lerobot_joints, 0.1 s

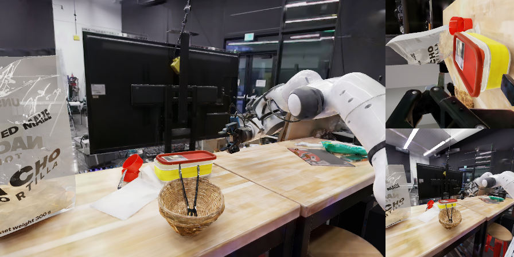R joints -18 48 -18 -74 80 67 143, 665 -70 117, 8 99 -15, -3 -15 -99, 73. Camera -32 604 345, 79 -58 -18, -59 -81 4
{"j1.pos": -17.6, "j2.pos": 47.5, "j3.pos": -17.9, "j4.pos": -73.8, "j5.pos": 79.5, "j6.pos": 66.7, "j7.pos": 143.1, "grip.pos": 83}

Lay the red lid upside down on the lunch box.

{"j1.pos": -14.6, "j2.pos": 37.2, "j3.pos": -20.4, "j4.pos": -86.4, "j5.pos": 77.7, "j6.pos": 71.5, "j7.pos": 143.8, "grip.pos": 100}
